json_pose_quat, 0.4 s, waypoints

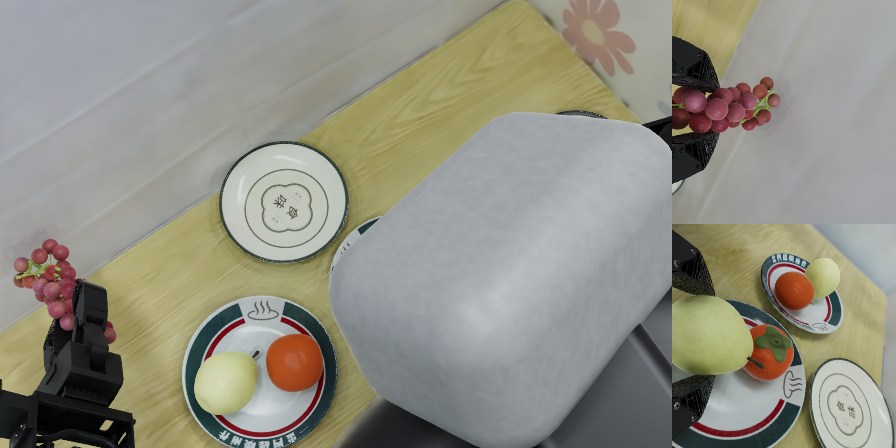R 195 -109 60, 13 71 -69, 68 -58 -46, 74. L 387 263 170, 82 -15 -56, 23 -80 55, 36. Camera 65 112 1035, 27 -16 -95, -51 -86 0
{"right": {"position": [0.195, -0.109, 0.060], "rotation": [0.337, -0.866, -0.313, -0.197], "gripper": 0.074}, "left": {"position": [0.387, 0.263, 0.170], "rotation": [0.204, 0.850, 0.237, 0.423], "gripper": 0.036}}

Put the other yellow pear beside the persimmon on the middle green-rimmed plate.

{"right": {"position": [0.190, -0.108, 0.038], "rotation": [0.340, -0.866, -0.312, -0.193], "gripper": 0.039}, "left": {"rotation": [0.203, 0.851, 0.237, 0.423], "gripper": 0.000}}
